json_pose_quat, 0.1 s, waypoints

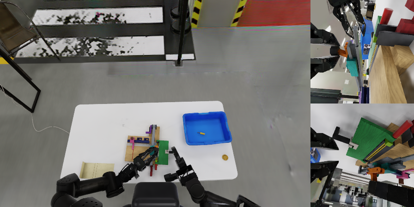R 405 -122 84, 82 28 -49, 41 29 86, 27. L 387 -4 137, 67 -74 -12, 73 68 -11, 24. Camera 55 -30 1339, 49 2 -87, 1 -100 -2
{"right": {"position": [0.405, -0.122, 0.084], "rotation": [0.321, 0.450, 0.736, 0.390], "gripper": 0.027}, "left": {"position": [0.387, -0.004, 0.137], "rotation": [0.590, 0.267, 0.701, -0.301], "gripper": 0.024}}

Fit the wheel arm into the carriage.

{"right": {"rotation": [0.321, 0.448, 0.737, 0.391]}, "left": {"position": [0.386, -0.004, 0.136], "rotation": [0.592, 0.267, 0.699, -0.301], "gripper": 0.000}}
